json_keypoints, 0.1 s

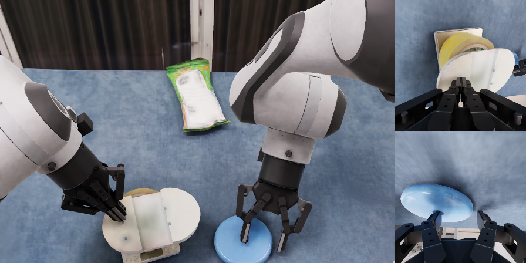R 314 -140 24, -66 25 -71, -26 -96 -10, 54. L 326 120 102, -14 -48 -87, 25 -86 44, 1. Camera -136 -17 835, 66 0 -75, 0 -100 0
{"right": {"points": [393.7, -169.5, 108.9, 323.7, -104.1, 27.7, 304.6, -175.3, 20.6]}, "left": {"points": [342.5, 178.0, 206.3, 328.9, 111.2, 106.9, 323.5, 129.7, 97.5]}}

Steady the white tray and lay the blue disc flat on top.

{"right": {"points": [395.4, -168.5, 108.4, 324.6, -105.3, 27.0, 306.7, -172.5, 20.4]}, "left": {"points": [338.1, 180.8, 197.7, 323.6, 115.0, 97.8, 318.9, 132.5, 89.0]}}
